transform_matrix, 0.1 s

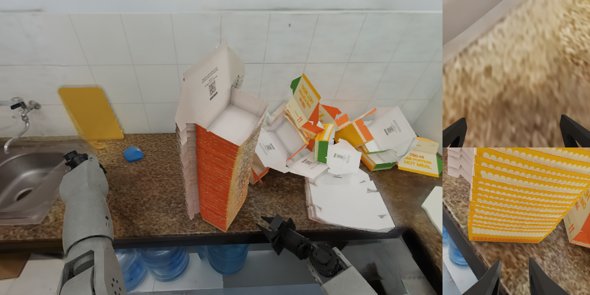R 528 -79 117, 69 65 -31, 72 -62 31, 27. L 733 605 87, 39 45 -80, 75 -66 0, 89. Base. Camera 156 60 780, 75 0 -67, 0 -100 1
right matrix: -0.006 0.719 0.695 0.528 0.435 -0.624 0.649 -0.079 0.900 0.306 -0.309 0.117; gripper: 0.027
left matrix: 0.525 0.755 0.393 0.733 0.604 -0.656 0.452 0.605 0.600 0.000 -0.800 0.087; gripper: 0.089
base: 0.000 0.000 0.000

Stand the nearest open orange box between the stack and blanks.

right matrix: -0.005 0.718 0.696 0.528 0.435 -0.625 0.649 -0.079 0.901 0.306 -0.309 0.117; gripper: 0.026
left matrix: 0.526 0.754 0.394 0.733 0.604 -0.657 0.451 0.605 0.599 0.000 -0.801 0.087
base: 0.009 0.001 -0.008
